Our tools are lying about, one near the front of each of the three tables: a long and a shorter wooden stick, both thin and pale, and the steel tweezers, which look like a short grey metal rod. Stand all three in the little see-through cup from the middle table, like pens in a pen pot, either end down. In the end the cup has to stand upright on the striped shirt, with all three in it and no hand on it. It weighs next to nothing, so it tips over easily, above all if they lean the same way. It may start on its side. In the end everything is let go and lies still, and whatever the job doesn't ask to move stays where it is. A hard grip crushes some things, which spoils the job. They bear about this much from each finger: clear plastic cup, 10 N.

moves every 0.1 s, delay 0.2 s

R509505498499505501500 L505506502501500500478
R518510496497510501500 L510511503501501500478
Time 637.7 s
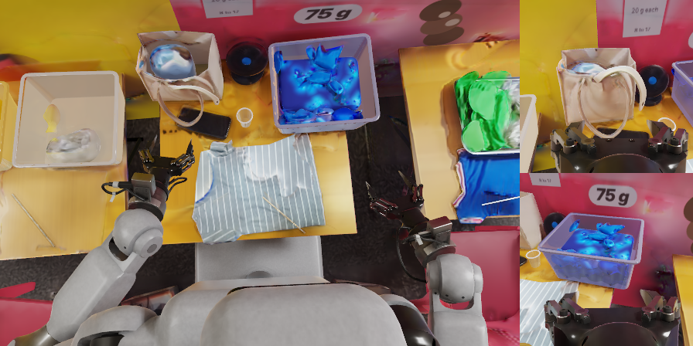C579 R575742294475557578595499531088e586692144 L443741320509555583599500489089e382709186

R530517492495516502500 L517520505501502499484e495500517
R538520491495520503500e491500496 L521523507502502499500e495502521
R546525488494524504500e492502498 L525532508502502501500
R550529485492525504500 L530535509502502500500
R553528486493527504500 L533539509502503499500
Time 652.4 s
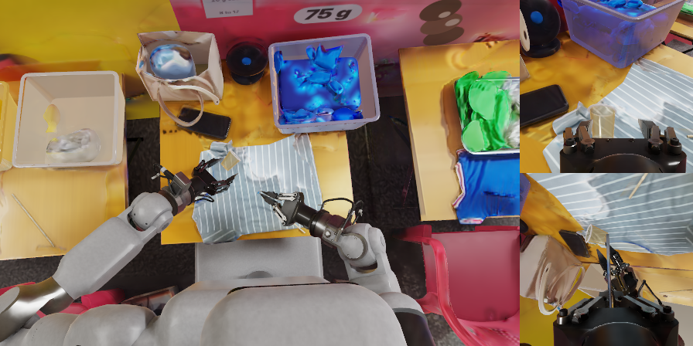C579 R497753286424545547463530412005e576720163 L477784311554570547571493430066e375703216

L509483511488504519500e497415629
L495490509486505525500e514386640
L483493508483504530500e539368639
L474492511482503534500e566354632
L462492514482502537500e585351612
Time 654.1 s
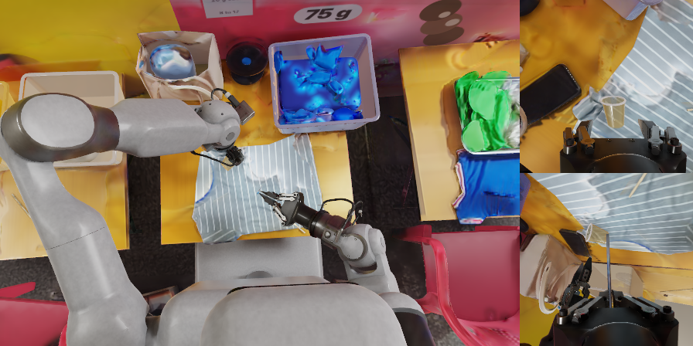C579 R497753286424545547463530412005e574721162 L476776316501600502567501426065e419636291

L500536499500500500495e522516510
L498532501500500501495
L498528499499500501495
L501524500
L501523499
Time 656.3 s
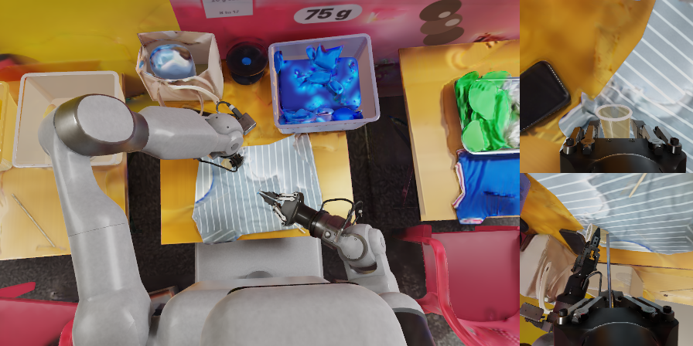C579 R497753286424545547463530412005e574721162 L477797316501600501567501426043e425647295

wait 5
L500488500
L500475500
L498465500502501494500
L495462499503503488500
L489479494504504482500
L489496493506506478500e447497476
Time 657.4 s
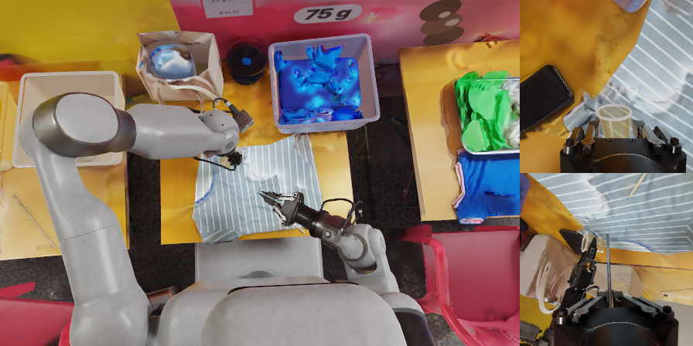C579 R497753286424545547463530412005e574721162 L476785316509600503566497425043e417642291

L485506485506506477500e447509474
L487507485507506478500
L489508484508505478500
L491508483510506478500
L491507484511506479500
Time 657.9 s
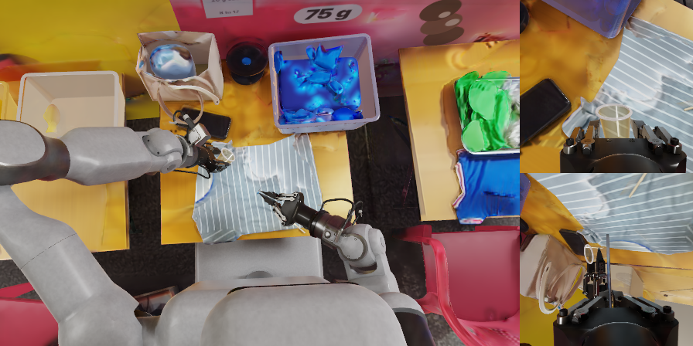C579 R497753286424545547463530412005e574721162 L474784313550585516551486415043e393644278

L490507486512505479500e470537474
L491507488514505480500e475541475
L491507489514505481500
R486500502500497499496 L493506491513505482500
R473500503499493497496 L492507493513504484500e490545479
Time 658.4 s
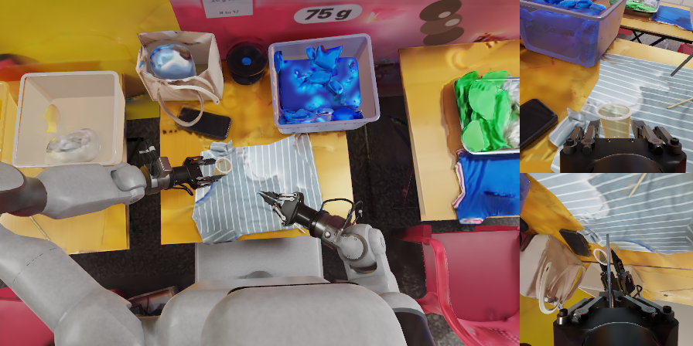C579 R497753286424545547463530412005e574723165 L472784306580554526536492407043e379662265

R455498505499490497496 L493513494509503489500e488545472
R445498507499488496496 L493517498505501493500
R451504507499491498496 L497515502503500497500
R464511508500496500496 L497514503
R482513503e502505512 L499507502e498512490
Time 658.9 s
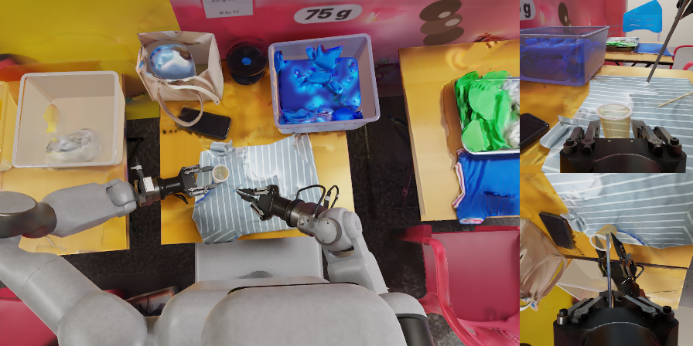C579 R477753288421550535479531407005e572731178 L471790303590535528530500405043e376680256

R493505500e507501507 L500502500e497507492
R500502499 L498502500
L498502499
L498502499
L498502499
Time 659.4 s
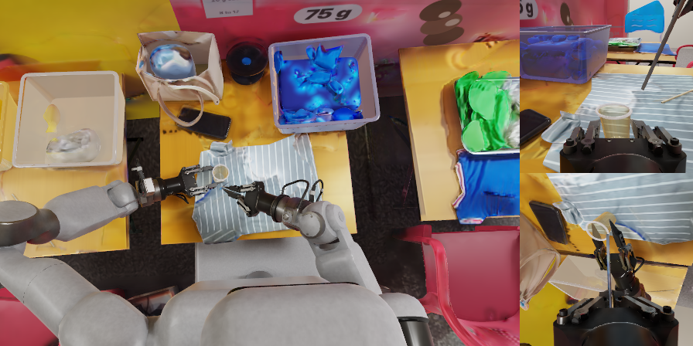C579 R472756289421550534479530407005e571734183 L470791304589534529530501405043e375684252

L499502500
L499502500
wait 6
L498499499500500500510
L496499498500500500510
L496499499500500500508
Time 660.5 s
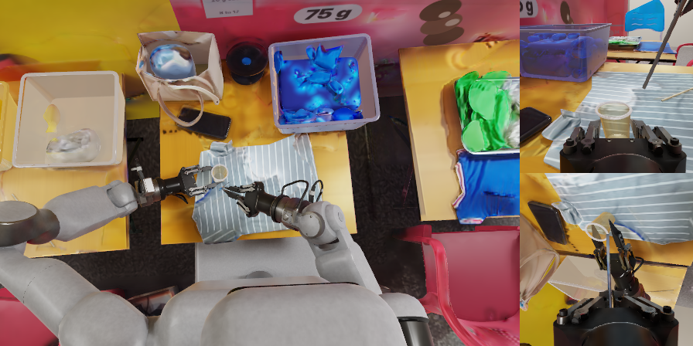C579 R472756289421550534479530407005e571734183 L470791304589535529530501405044e375684252

L499498499e496504491
L500498500e497504492
L500497502
L502497502
L502497501
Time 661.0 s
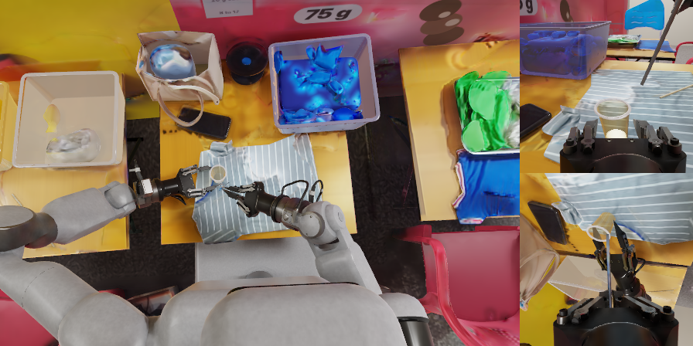C579 R472756289421550534479530407005e571734183 L469792303589535528530501405052e374685250

L501498501
L501498501
L500498501
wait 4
L500500500500500500495
L500500500500500500495
L500500500500500500495
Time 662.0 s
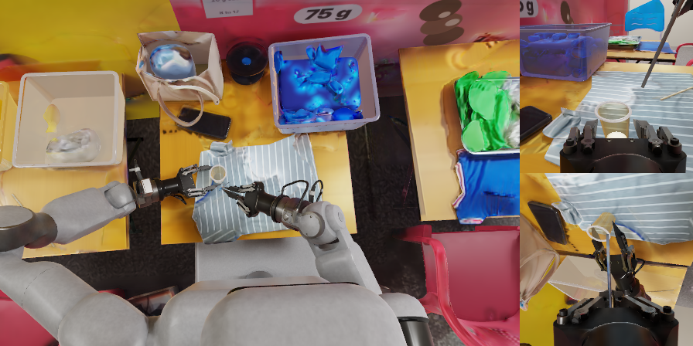C579 R472756289421550534479530407005e571734183 L469791303589535529530501405051e374685250

L500500500500500500495
L500500500500500500495
L500500500500500500495
L500500500500500500495
hold
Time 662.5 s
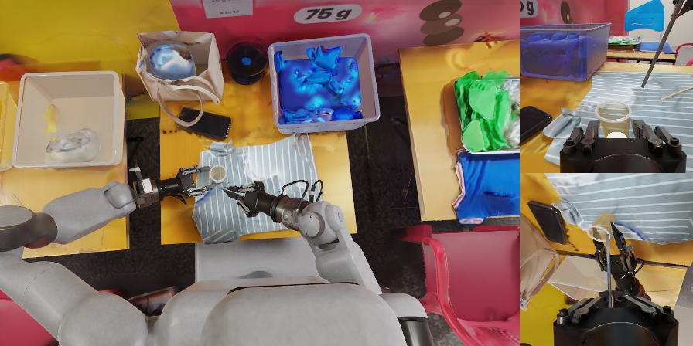C579 R472756289421550534479530407005e571734183 L469791303589535529530501405043e374685250

hold
hold
L500500500500500500508
hold
hold
hold
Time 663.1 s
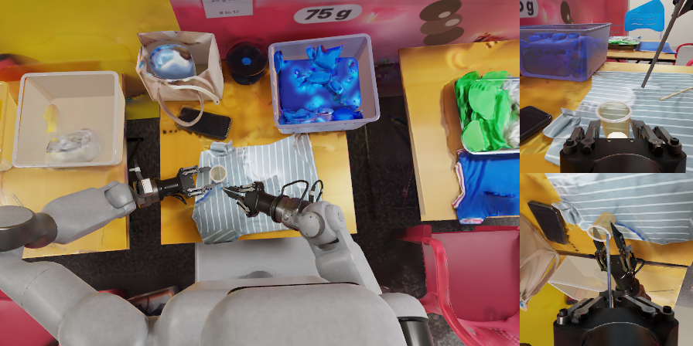C579 R472756289421550534479530407005e571734184 L469791303589535529530501405042e374685250

R490499503
R480499506500500501496
R478500508
R482505508e505506519
R488510508e511504519
R493515506
R497521506
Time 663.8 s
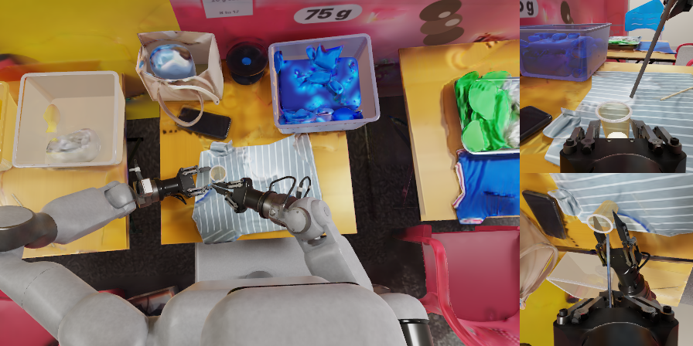C579 R464757292420549535479530407005e569736189 L469791303589535529530501405042e374685250

R500525507
R502527508e505501506
R504527509e505501508
R503522506
R502517504
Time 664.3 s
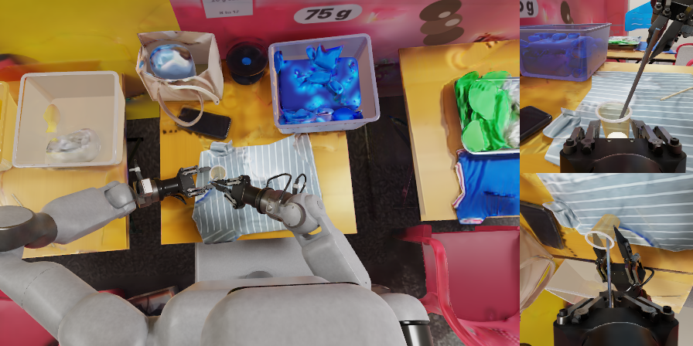C579 R464769296420549534479530407005e570737193 L469791303589535529530501405042e374685250

R501508503
R501503502
hold
hold
hold
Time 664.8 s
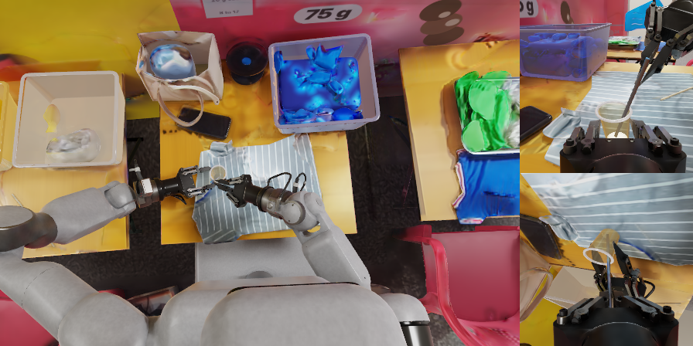C579 R464773297420550534479530407005e571737194 L469791303589535529530501405042e374685250

hold
hold
R499499500500500500540
R499499500500500500540
R500500500500500500533
R500500499500500500514
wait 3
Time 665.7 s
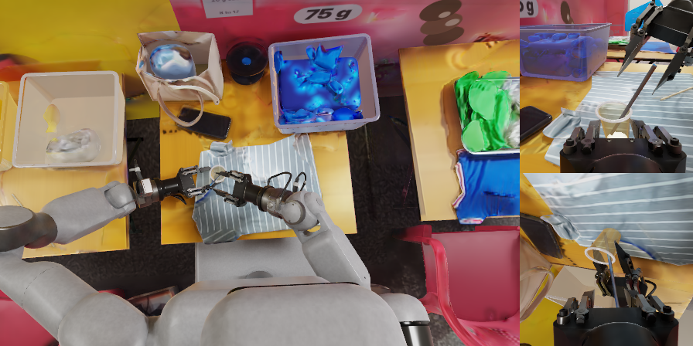C579 R464773297420549534479530407043e572737193 L469791303589535529530501405042e374685250

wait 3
R511496497
R523492494
R541488489503497498500
R551484485505495496500
R545494482511488487500e528483485
R531503478518482481500e526485494
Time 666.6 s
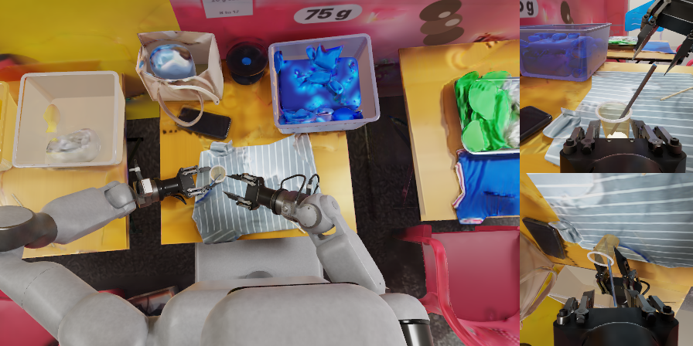C579 R479769293420550533483534407043e581732190 L469791303589535529530501405042e374685250

R523507478520479480500
R521511477520478479500
R519510480520478479500
R519510481520477480500
R520510483520476481500
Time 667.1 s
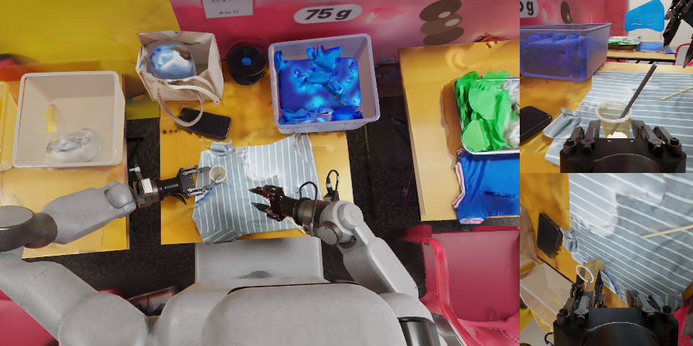C579 R493773283431567527532562428043e598723190 L469791303589535529530501405042e374685250

R521511485520476481500
R521512486520476482500
R521512486520475482500e526474507
R524513485519474482500
R524512484519473483500
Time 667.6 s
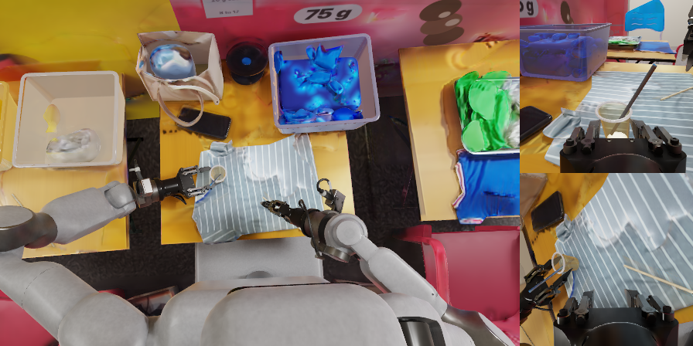C579 R505779277444578529575562478043e614710195 L469791303589535529530501405042e374685250

R527513480518473483500
R528513476517472482500
R530513472515471482500e528454521
R531512470514471482500e525454522
R531510471514472483500
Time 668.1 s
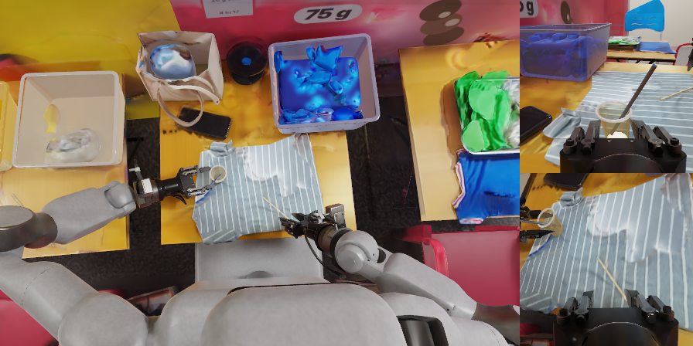C579 R519786268454583532586533538043e627692202 L469791303589535529530501405042e374685250

R528509470512473485500
R523508474508479488500
R518507481506485491500
R508503490503493496500
R503502495
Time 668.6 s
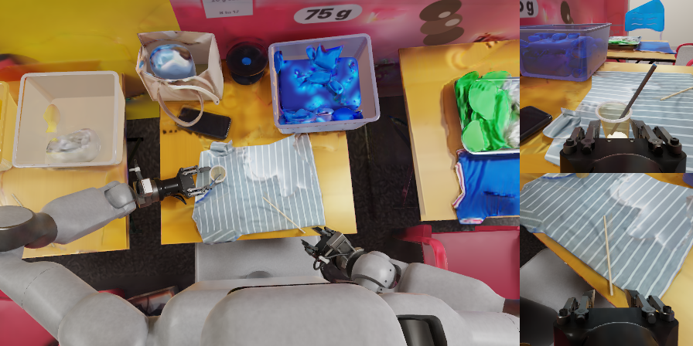C579 R533790257462586533566501575043e634676209 L469791303589535529530501405042e374685250

hold
hold
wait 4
R493501508500500499473
R485502517500500500473
R472501530501501501481
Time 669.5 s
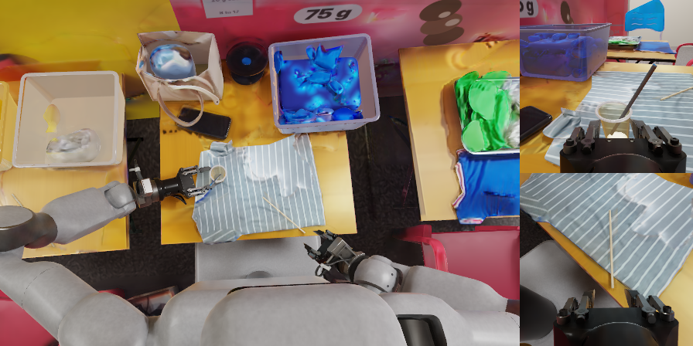C579 R533791256463587532565500576037e633678209 L469791303589535529530501405042e374685250

R469503538501502500495
R472508533
R481515525
R492517511e492517514
R496512504e498505516
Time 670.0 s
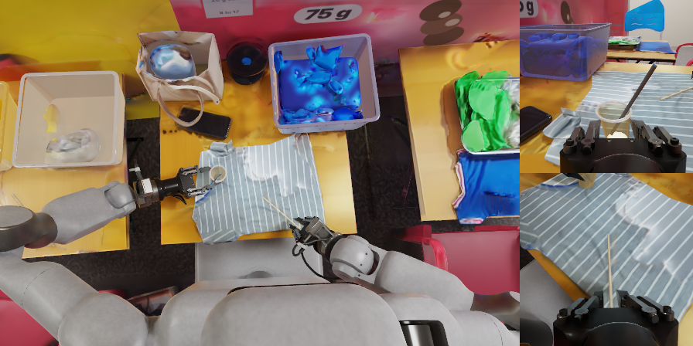C579 R520794270462587533566500575018e626696208 L469791303589535529530501405042e374685250

R501509502
R500508501
R500504501
R500502500e500500505
R501502499e501499505
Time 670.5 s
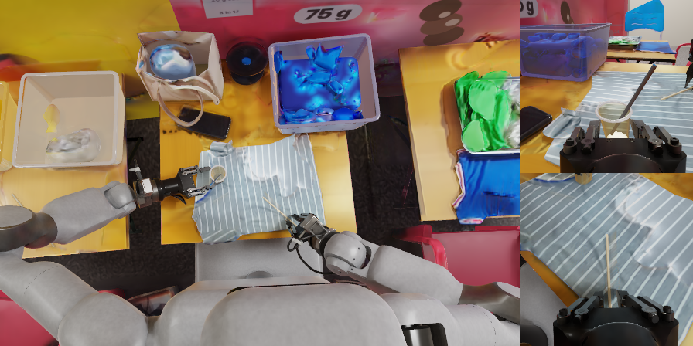C579 R519798271462586533566500575017e624700212 L469791303589535529530501405042e374685250

R501503499
R501502499
R501502499
R501502499
R501502499
R501502499
R501502499
R501502499
R501502499
R501502499
R501502499499500499483
R501502499499500499483
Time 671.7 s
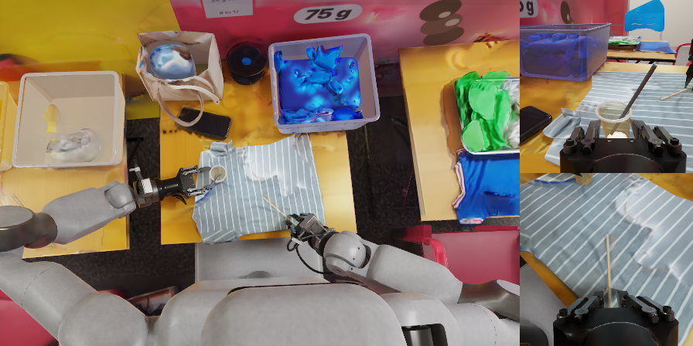C579 R518798271462586533566500575017e624699213 L469791303589535529530501405042e374685250

R500502498500500500490
Re502498505
Re502498505
hold
hold
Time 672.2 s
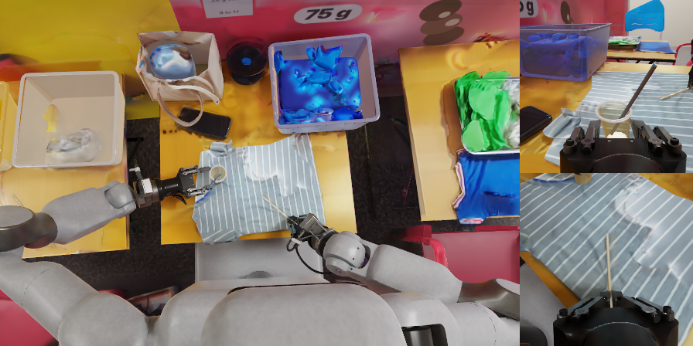C579 R519798271463586534566499575003e625699213 L469791303589535529530501405042e374685250

hold
R501489498
R502476497
R495459504505493499497
R488450510511485498497
R481460515516477496497e508484523
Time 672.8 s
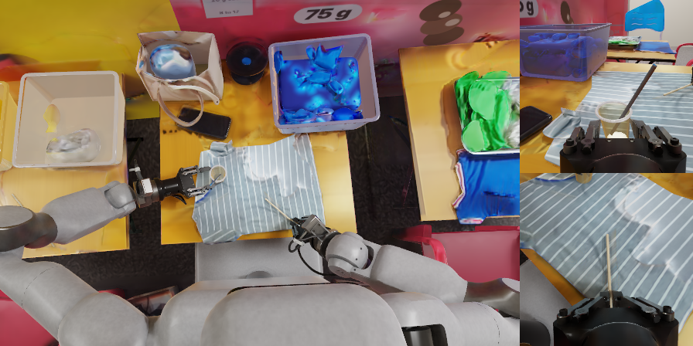C579 R520792270464587533563497577003e626696216 L469791303589535529530501405042e374685250

R477473517519472494497e503492527
R477480519520471493497
R478480519520471493497
R478480519521471492497
R480481520522472491497
